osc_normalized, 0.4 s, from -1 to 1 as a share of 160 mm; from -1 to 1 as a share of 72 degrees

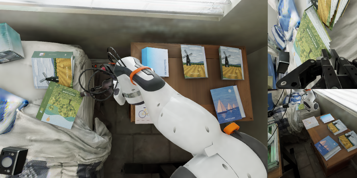R 544 478 36, -12 91 -39, 30 -34 -89, 12. Camera 427 323 876, 15 -9 -98, -5 -100 8

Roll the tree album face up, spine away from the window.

[0.000, 0.001, 0.001, -0.002, -0.001, 0.000, 1.00]
